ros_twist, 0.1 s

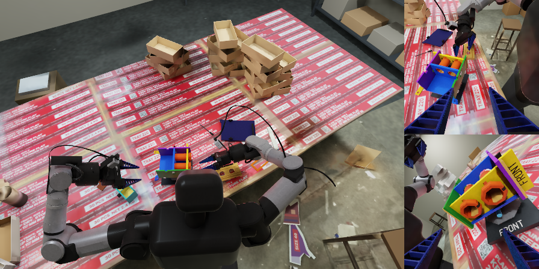R 330 -39 128, -15 98 -15, 74 1 -68, 99. L 222 227 320, 19 -86 -48, -97 -23 3, 58. Camera -200 -37 1220, 55 -1 -83, -6 -100 -3

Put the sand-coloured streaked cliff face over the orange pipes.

right_twist: {linear: {x: 0.002, y: -0.077, z: -0.038}, angular: {x: -0.56, y: -0.40, z: 0.22}}
right_gripper: {position: 0.100}
left_twist: {linear: {x: 0.000, y: 0.000, z: 0.000}, angular: {x: 0.00, y: 0.00, z: 0.00}}
left_gripper: {position: 0.058}
